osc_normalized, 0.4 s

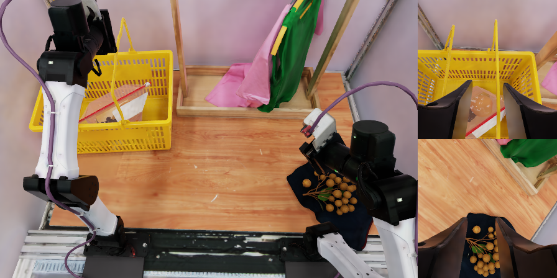R 188 -234 333, 73 43 -52, 65 -68 34, 35. L 449 302 448, 94 7 -32, 8 -100 0, 41. Camera -167 0 971, 51 3 -86, 3 -100 -1

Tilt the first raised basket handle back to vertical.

[0.000, 0.000, 0.000, 0.000, 0.000, 0.000, 0.20, 0.014, 0.289, -0.031, -0.007, 0.115, -0.001, 0.11]
